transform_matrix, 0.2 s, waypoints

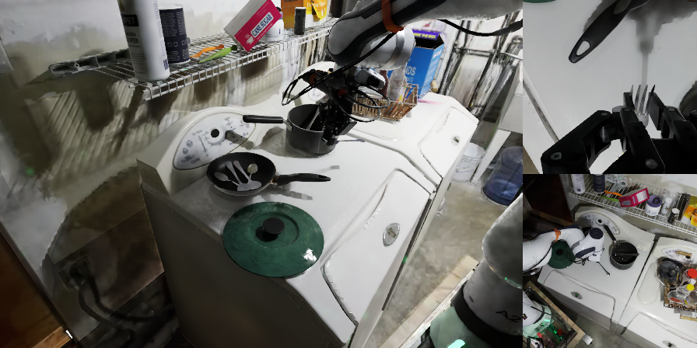R 497 -74 131, 4 18 -98, 99 -16 1, 22. Camera 13 533 548, 64 -50 -58, -60 -80 2
matrix: 0.157 0.987 0.045 0.497 0.969 -0.163 0.184 -0.074 0.189 0.015 -0.982 0.131; gripper: 0.022

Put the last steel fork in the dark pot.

matrix: 0.085 0.996 0.011 0.562 0.946 -0.084 0.313 -0.089 0.313 -0.017 -0.950 0.177; gripper: 0.000
